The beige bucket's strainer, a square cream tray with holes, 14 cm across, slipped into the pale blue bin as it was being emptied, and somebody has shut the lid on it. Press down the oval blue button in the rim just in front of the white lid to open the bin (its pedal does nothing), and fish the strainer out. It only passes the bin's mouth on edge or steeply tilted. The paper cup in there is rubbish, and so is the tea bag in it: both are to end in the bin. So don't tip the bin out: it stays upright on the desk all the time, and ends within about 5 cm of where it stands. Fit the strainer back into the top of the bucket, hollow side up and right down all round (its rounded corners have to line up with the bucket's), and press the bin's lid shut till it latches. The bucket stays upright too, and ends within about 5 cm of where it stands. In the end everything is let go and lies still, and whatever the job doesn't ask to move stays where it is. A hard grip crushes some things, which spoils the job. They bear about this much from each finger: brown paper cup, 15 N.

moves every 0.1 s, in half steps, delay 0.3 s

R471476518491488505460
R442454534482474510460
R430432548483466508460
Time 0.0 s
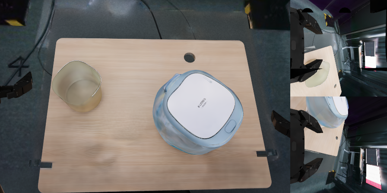C569 R613661309468558575592503538108e598640188 L413661334519558580597502476108e429656215

R432436549481468507460
R432436549480470509460
R434434549480470509460
R433440541480468509460
R432442534480468509465
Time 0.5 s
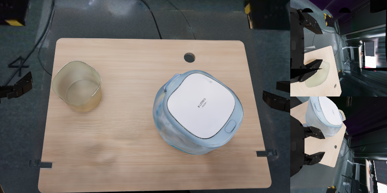C569 R598650317447565554581519556056e615631207 L413661334519558580597502476108e429656215

R436454523486472502478
R441464514488472496492
R451476503496472485500e519430547
R467484501504474474500e519432533
R473488494506472471500
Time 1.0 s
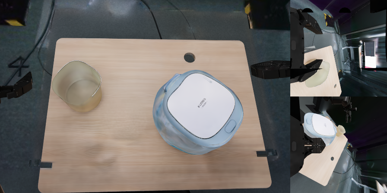C569 R580637324432568526561534571000e626614232 L413661334519558580597502476108e429656215

R467490491506472471500
R467490491506472471500
R465490489506472473500
R466490487508472473500
R464492485508472471500
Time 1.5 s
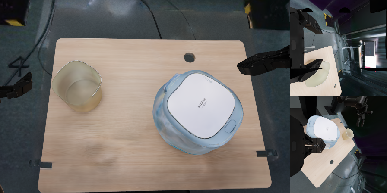C569 R571635322444582512548521585000e628600241 L413661334519558580597502476108e429656215

R464494485506474471500
R460494484506472473500
R460494482506472473500
R462494482506472473500e480452540
R464496483506472473500e480446540
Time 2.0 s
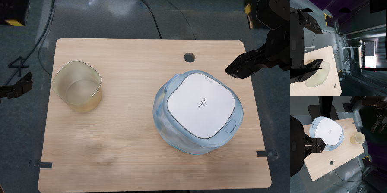C569 R563633318464593505529506595000e626592251 L413661334519558580597502476108e429656215

R470492485508472471500
R472494482506472471500
R477496478506472471500
R485496480506472473500
R489498478506472473500e477436521
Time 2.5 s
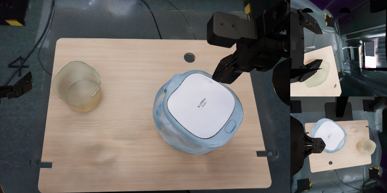C569 R554633314487599504505497600000e621582260 L413661334519558580597502476108e429656215

R503500464504470474500e489436504
R515496452500468474500
R534504446497472477500
R541506454498476484500
R540504459498480488500e526472461
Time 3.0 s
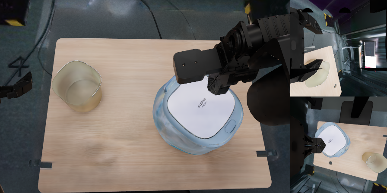C569 R552633306510599507478496597000e616570264 L413661334519558580597502476108e429656215

R521502479499490492500e511468477
R520498487501492492500
R521500483499490492500
R521502481499492494500
R516502484499492496500e507476479
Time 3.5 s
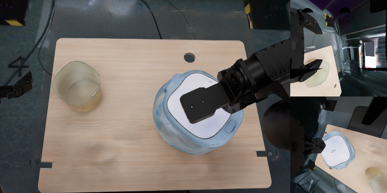C569 R560634296521597508461501592000e620564258 L413661334519558580597502476108e429656215

R514502486499494496500e505470481
R513496494501496496500
R509498491501496496500
R509500491501496496500
R509500491500496498500e500476486
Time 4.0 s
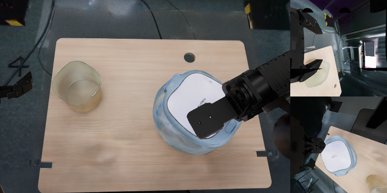C569 R564635292525596508455505589000e622560254 L413661334519558580597502476108e429656215

R509502491498496498500e500470484
R508496499
hold
hold
hold
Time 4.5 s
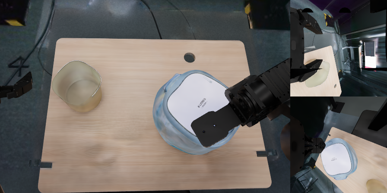C569 R566635290527596508452506588000e623557250 L413661334519558580597502476108e429656215

R499508496502494510500
R499518490503488523500
R502522484502488529500
R502522484502488529500
R502522484502488529500
R502524484502488529500
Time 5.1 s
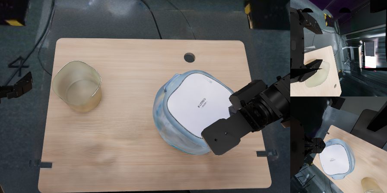C569 R566637289517598511446500584000e629564242 L413661334519558580597502476108e429656215

R499524490502488529500
R497526493502490531500
R498526498502494525500
R500524498502496516500
R502484498503488508500e499500480
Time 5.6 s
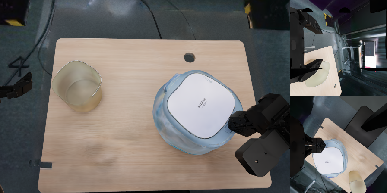C569 R566643286491599514436483575000e636589218 L413661334519558580597502476108e429656215

R504450499505482505500e503484494
R503444523512476502500
R498454538514472502500
R488468553514472504500
R481480562512474504500
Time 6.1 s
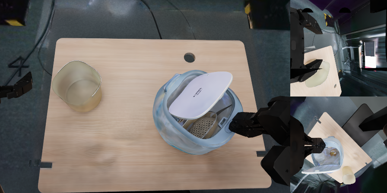C569 R565640285477596515430473566000e636594211 L413661334519558580597502476108e429656215

R479494560508478501500
R482500552506482501500
R486502540506486499500
R495504523504492499500
R493504517502492500500
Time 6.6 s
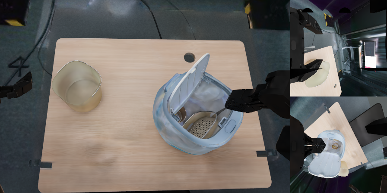C569 R560634299470593519418464544000e636584222 L413661334519558580597502476108e429656215

R493502521502492500500
R493502521502494500500
R495504518502494500500
R496504512
R496502512500496498500
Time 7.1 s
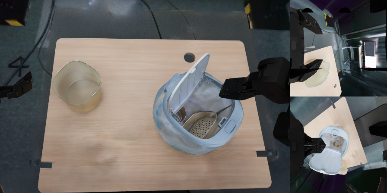C569 R557633306467592520415462536000e635577230 L413661334519558580597502476108e429656215

R496502512502496500500
R496502512e496500512
R497504510500496500500
R499504506
R501502504
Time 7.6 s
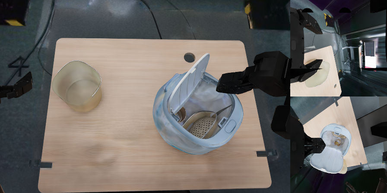C569 R556633309466592520413461532000e634574234 L413661334519558580597502476108e429656215

hold
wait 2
R498512488493508491514
R494524475487514482514
R485530465483514479512
R487530468481514477505
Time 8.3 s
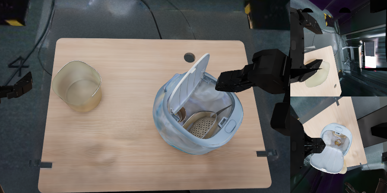C569 R556634310468593519413463532001e633573236 L413661334519558580597502476108e429656215

R488534470481512477500
R490536472483512477500
R496536475483512479500
R497532481484510484500
R498526488488510486500
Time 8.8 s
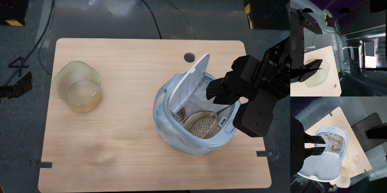C569 R554641303488599509413485548014e630568244 L413661334519558580597502476108e429656215

R499516492493506491500
R499514492495504493500e492506515
R501514492493504493500e491506517
R497514492493504493500
R499512494495504493500
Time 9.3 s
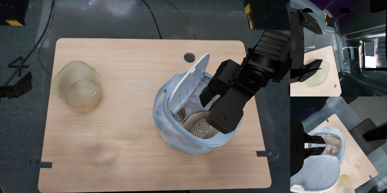C569 R553647300501600499417501556014e624563252 L413661334519558580597502476108e429656215

R499512494495504493500
R501514494495506493500
R501512494495504495500
R501506494
hold
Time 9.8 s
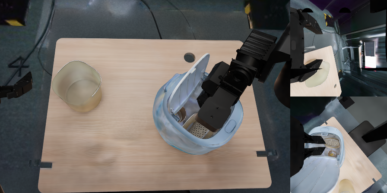C569 R553650299506600495420508559014e621563257 L413661334519558580597502476108e429656215

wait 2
R501518496501500492500
R501534494504498486500
R498540488504496484500
R500540488504498484500
R502540486504498484500
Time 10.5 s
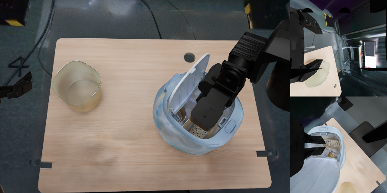C569 R553653299511599494421512560014e619563260 L413661334519558580597502476108e429656215

R506540487503496482500
R508536485501496482500
R511534483501498480500e467514534
R515530480501498478500e465514531
R514528476499496480500
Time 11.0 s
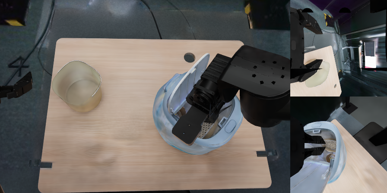C569 R554663296526597498423522560014e611562268 L413661334519558580597502476108e429656215

R510516485498498488500
R512512488496498489500
R516510488496500487500
R514510488498498486500
R511508492500498488500
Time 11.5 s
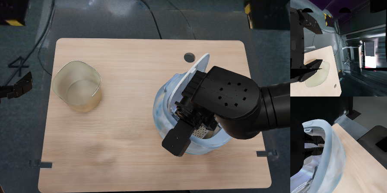C569 R558669292541591498426534558014e603564275 L413661334519558580597502476108e429656215

R507506493499500494500
R505508497
R504510501e492490503
R506512501e492490503
R508508501
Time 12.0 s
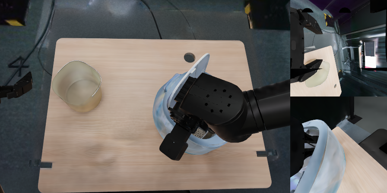C569 R560671290549587497429541558014e598565277 L413661334519558580597502476108e429656215

R506506499
R504504499
R502502498
hold
hold
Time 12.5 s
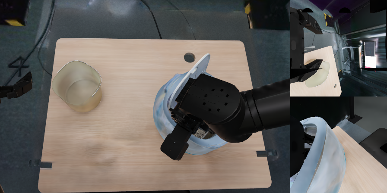C569 R561673291548587497429541558014e597564278 L413661334519558580597502476108e429656215

hold
hold
R500502498498500500494
R500502498500500500494
hold
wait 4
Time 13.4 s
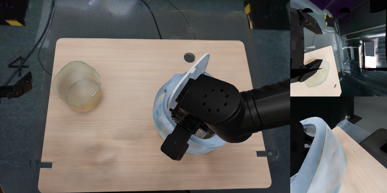C569 R562673290549587497430541558008e597564278 L413661334519558580597502476108e429656215

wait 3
R503504508498486502500
R508508517498472502500
R512508526500470502500
R510510526502472502500
R508508527502472500500
R507508531504470499500
R505508537502468498500
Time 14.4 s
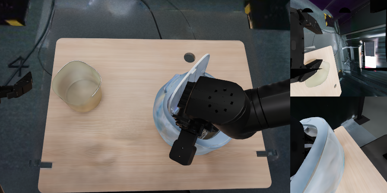C569 R562673292549587503420543542008e598562277 L413661334519558580597502476108e429656215

R500500500500500500500
R500500500500500500500
R491502509500486502500
R501500510502494500500
R497498508
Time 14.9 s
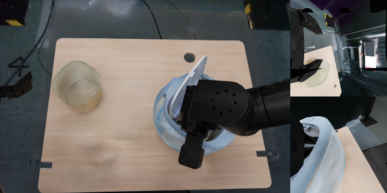C569 R563674293548587509415544530007e598560276 L413661334519558580597502476108e429656215

R497498506
R497498506
R497498506
R498492514504496501500
R499486522504494501500
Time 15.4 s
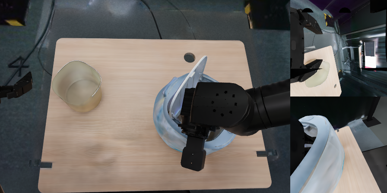C569 R563674294548587510414544526007e598560276 L413661334519558580597502476108e429656215

R499486520504488501500
R499488518504482503500
R498494514500474502500
R500498516498470502500
R501498518496468497500
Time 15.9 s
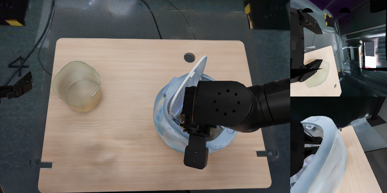C569 R563673297546587516412543521007e599558275 L413661334519558580597502476108e429656215

R503498519497466495500
R501500518497464495500e498494498
R501500518497464493500e498496500
R499502520497464493500
R497504522497464493500
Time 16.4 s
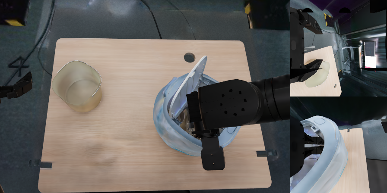C569 R562673301540588526410543492007e598554274 L413661334519558580597502476108e429656215

R499504522497466492500
R496504524499464490500
R493502523499464490500
R491500519499464490500
R494498515501478494500e491502505
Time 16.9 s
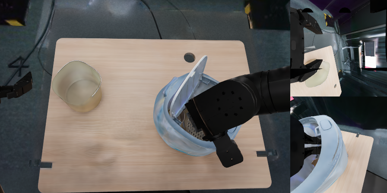C569 R561674306534587536420547462008e595553275 L413661334519558580597502476108e429656215

R495496509501484494500e493502505
R493496509501482492500
R490494511499480492500
R493496507499488496500
R493494509501488494500
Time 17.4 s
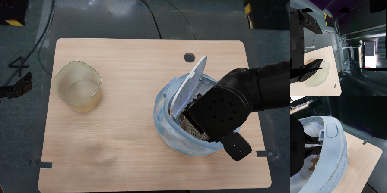C569 R559674309530585543435552444007e591552277 L413661334519558580597502476108e429656215

R491494509501484492500
R489496508501484494500
R493496505501492496500
R497496504
R499498504
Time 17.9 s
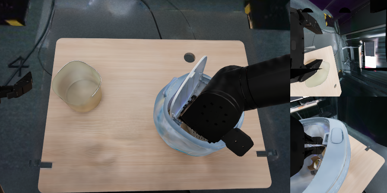C569 R557673311529584547447555435007e586550278 L413661334519558580597502476108e429656215

hold
hold
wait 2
R500498500502500500514
R500498500502500500514
R500500498500500502511
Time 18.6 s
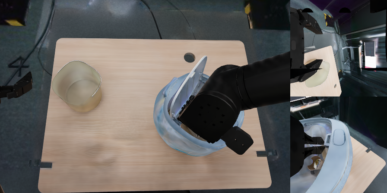C569 R556673311529583547449555434007e585550279 L413661334519558580597502476108e429656215

hold
hold
hold
hold
hold
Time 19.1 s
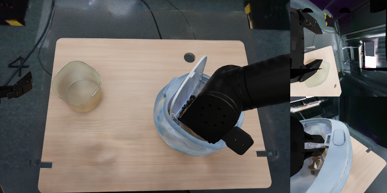C569 R556673311529583548448555435020e586550278 L413661334519558580597502476108e429656215

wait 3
R502506502501500504500
R503510505503498508500
R506512501501498508500
R506512499501498508500
R506512501502498510500
R507510497501498508500
R503506496
hold
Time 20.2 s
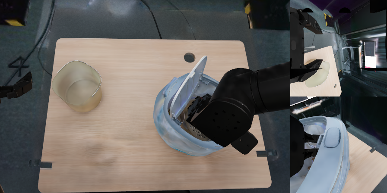C569 R557675313521584551446553435020e591551277 L413661334519558580597502476108e429656215

hold
hold
R500500500500500500480
R500498502502500500480
R500498502502500500487
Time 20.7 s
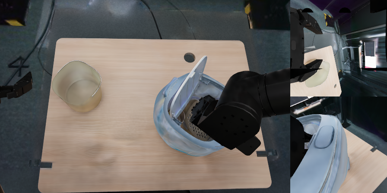C569 R558676312519584551445552435020e594552276 L413661334519558580597502476108e429656215

R501498504502500500494
R502498502500500500494
R502498502500500500494
R502498502
hold
hold
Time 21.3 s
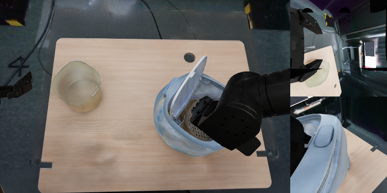C569 R557676312519584551445552434007e594552276 L413661334519558580597502476108e429656215

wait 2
R492490511504494488494
R483480518505490479494
R478474515505486481494
R480472511506484487494
R488464502508490489494
R488458498510494487494
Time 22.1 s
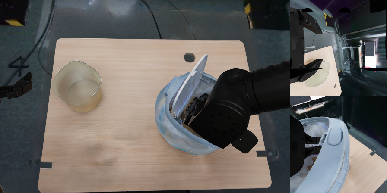C569 R556673314524581553453558433007e588550278 L413661334519558580597502476108e429656215

R487456494512496488494
R487456492514498490494
R491476493507500495494e494498501
R495496493e502506502
R497506492
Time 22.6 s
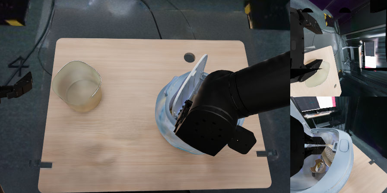C569 R554663315530573562464569437007e580546278 L413661334519558580597502476108e429656215

R497506492
R497506492
R499506492
R499504494
R499504494
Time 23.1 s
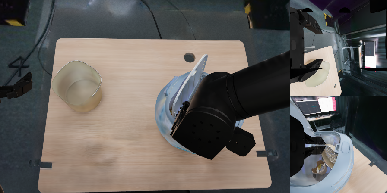C569 R553660315531571564465571438007e579545278 L413661334519558580597502476108e429656215

R499502496
hold
hold
hold
hold
